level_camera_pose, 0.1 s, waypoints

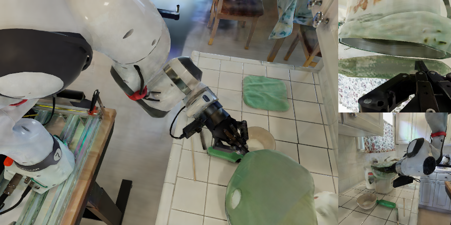R 217 599 257, 62 23 -75, 77 0 63, 0. Camera 831, 0 83 56, 100 0 0
R554650314562523425577500563000

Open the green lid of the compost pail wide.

R554649313562524425577502564000
